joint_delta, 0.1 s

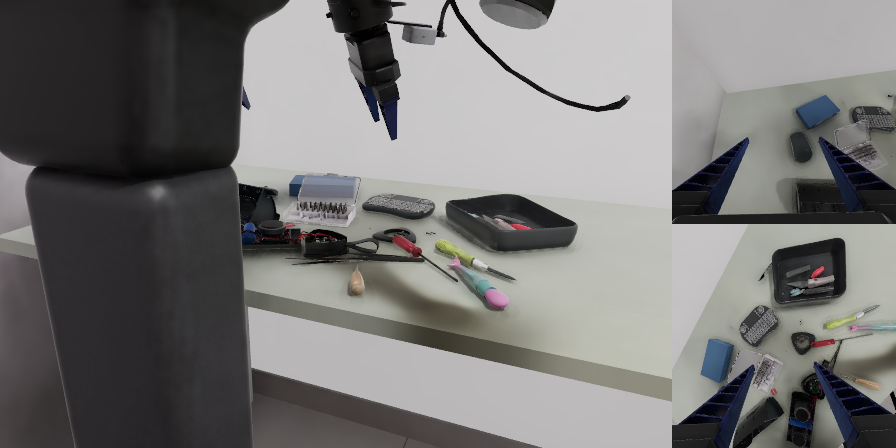R joints -63 -47 50 -127 -52 109 45, 358 -144 188, 37 -18 -91, -78 -60 -20, 85. L joints -7 9 6 -137 15 83 92, 436 215 201, 80 -13 -59, -16 -99 0, 103. Camera -441 -407 300, 87 38 -32, 40 -92 0

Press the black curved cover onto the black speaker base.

R470548519550466495592499
